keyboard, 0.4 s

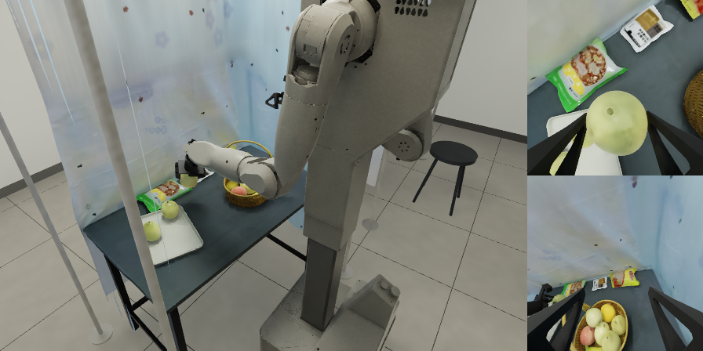R 49 596 1455, -74 34 57, 67 31 68, 89. L -328 853 1235, -28 87 41, 95 18 27, 77. Base. Camera 1003, 0 56 83, 100 0 0

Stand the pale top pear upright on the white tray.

L> a4 f10 s41 i4 q6 j2 x7
